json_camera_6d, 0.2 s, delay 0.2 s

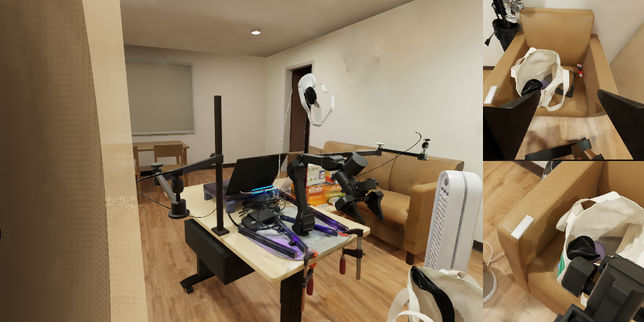R 436 194 825, 31 77 -56, -91 7 -41, 86. Camera 635, 0 -98 -20
{"arm": {"position": [0.436, 0.194, 0.825], "rotation": [0.277, -0.638, -0.719, -0.910, 0.066, -0.409], "gripper": 0.086}}

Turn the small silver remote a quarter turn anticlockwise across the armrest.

{"arm": {"position": [0.465, 0.202, 0.818], "rotation": [0.282, -0.605, -0.745, -0.905, 0.090, -0.416], "gripper": 0.086}}
